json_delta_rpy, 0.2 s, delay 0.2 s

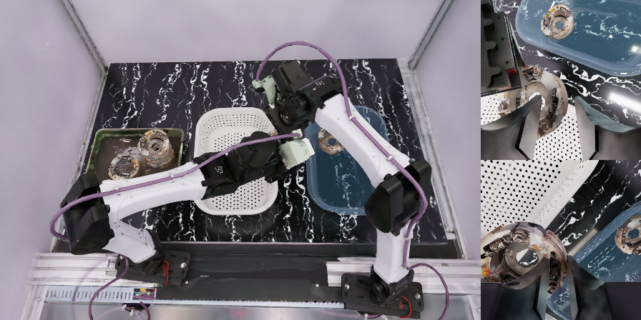R 340 -20 199, 30 32 -90, 75 -67 1, 20. L 262 -24 214, 61 -63 -48, -79 -51 -34, 40. Camera -161 -2 973, 47 10 -88, 13 -99 -4

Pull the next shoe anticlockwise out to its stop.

{"right": {"position": {"x": 2.3, "y": -2.2, "z": 0.4}, "rotation": {"roll": 0.8, "pitch": 0.1, "yaw": -2.5}, "grip": 0.00}, "left": {"position": {"x": 4.9, "y": 11.0, "z": 3.6}, "rotation": {"roll": -3.3, "pitch": 4.0, "yaw": 6.0}, "grip": 0.48}}
